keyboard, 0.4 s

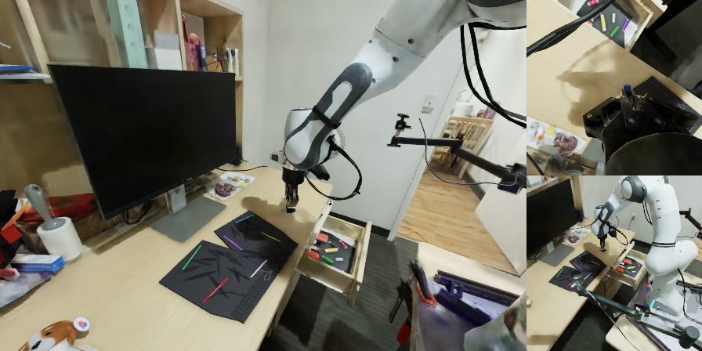R 119 439 615, 1 100 0, 3 0 -100, 14. Camera 526, 3 45 89, 100 -6 0

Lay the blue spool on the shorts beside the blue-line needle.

> a79 w2 q21 j1 x14
